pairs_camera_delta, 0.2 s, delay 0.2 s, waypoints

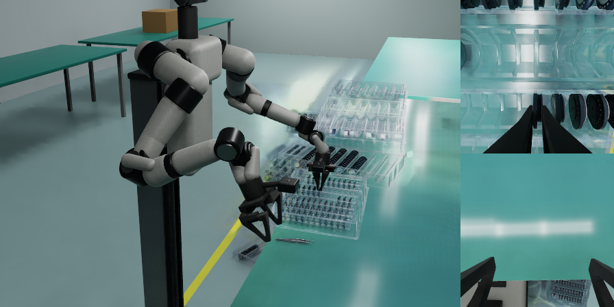R 101 181 1255, 43 89 15, -37 32 -87, 89. L 335 129 1948, -7 99 11, -95 -10 30, 9. Base. Camera 830, 0 -94 -34

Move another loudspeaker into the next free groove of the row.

R: position x=+0 y=+1 z=+1 rotation rx=-0.2 ry=+0.0 rz=-0.3 | L: position x=+0 y=-2 z=-1 rotation rx=+0.0 ry=+0.0 rz=+0.1 grip=+9 | base forward=+0 left=+0 turn_left=+0.0
